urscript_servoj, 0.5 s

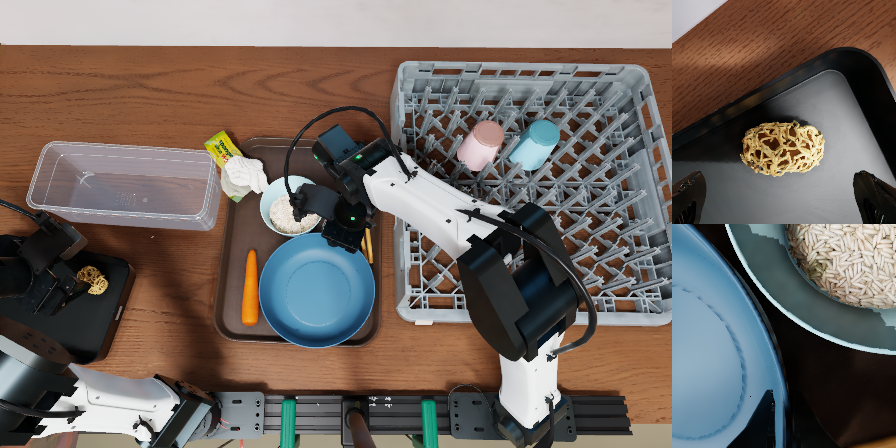R joints 39 122 89 -54 -19 -34, 294 36 48, -16 28 -95, 92 -29 -24, 7. L joints 56 105 71 -60 20 96, 220 482 82, 25 -21 -95, -64 -77 0, 72. Camera 63 34 792, 33 0 -94, 0 -100 0
servoj([0.6732, 2.1264, 1.5491, -0.9429, -0.3254, -0.5872]) # right
rq_move(236) # right
servoj([0.9740, 1.8244, 1.2463, -1.0498, 0.3477, 1.6705]) # left
rq_move(67) # left

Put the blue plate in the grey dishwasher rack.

servoj([0.6440, 1.9770, 1.8224, -1.3058, -0.3195, -0.5832]) # right
rq_move(255) # right
servoj([0.4788, 1.3834, 1.0022, -1.1526, 0.1465, 0.8087]) # left
rq_move(109) # left
